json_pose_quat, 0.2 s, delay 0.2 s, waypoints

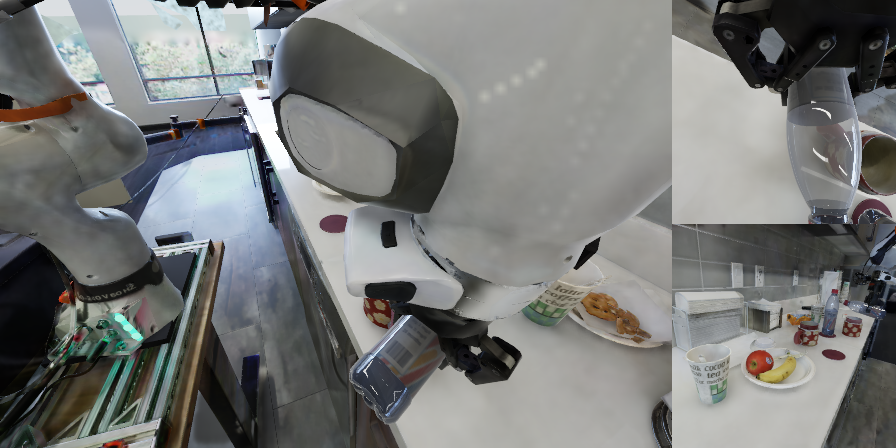R 449 -279 115, 8 26 -96, -47 86 20, 64. Camera 316 -445 412, 17 81 -56, 97 -22 -4
{"arm": {"position": [0.449, -0.279, 0.115], "rotation": [0.072, -0.235, 0.962, 0.120], "gripper": 0.064}}

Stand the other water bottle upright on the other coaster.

{"arm": {"position": [0.383, -0.235, 0.161], "rotation": [-0.128, -0.346, 0.921, 0.126], "gripper": 0.023}}
